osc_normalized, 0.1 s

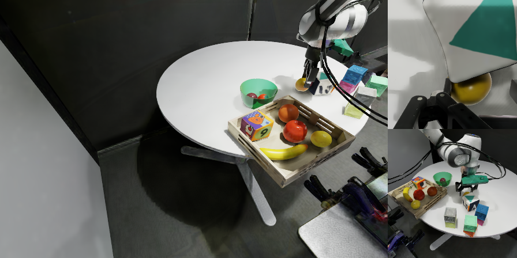R 630 -200 48, -2 1 -100, -75 66 2, 75. Camera 145 538 554, 66 -25 -71, -42 -90 -8

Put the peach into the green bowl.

[-0.001, -0.001, -0.014, 0.000, 0.000, 0.000, -0.71]
